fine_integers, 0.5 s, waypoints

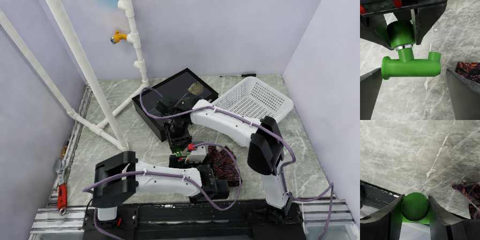R 225 51 130, 7 21 -98, 30 -94 -18, 33. L 174 30 122, 91 20 -38, 12 -97 -22, 88. Camera -141 32 851, 57 0 -82, -2 -100 -2
22503,5134,12959,-29080,-4437,-1443,3266,17415,2958,12154,-24149,298,-15859,8767

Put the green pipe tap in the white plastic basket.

28324,42,14189,-29731,-3214,-2222,1909,15907,5439,12919,-24205,207,-15834,8840
